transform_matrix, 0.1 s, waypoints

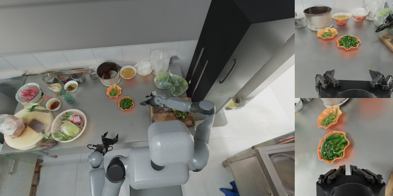R 580 73 120, 32 56 -76, 42 -81 -42, 14. L 296 321 191, 78 -23 -57, -28 -96 1, 89. Camera -88 39 1430, 48 -2 -87, -9 -100 -2
right matrix: 0.849 0.422 0.317 0.580 0.190 -0.805 0.562 0.073 0.492 -0.417 -0.764 0.120; gripper: 0.014
left matrix: 0.555 -0.276 0.785 0.296 -0.149 -0.961 -0.233 0.321 0.818 0.013 -0.574 0.191; gripper: 0.089

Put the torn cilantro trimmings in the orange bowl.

right matrix: 0.894 0.322 0.311 0.568 0.143 -0.864 0.482 0.042 0.424 -0.387 -0.819 0.120
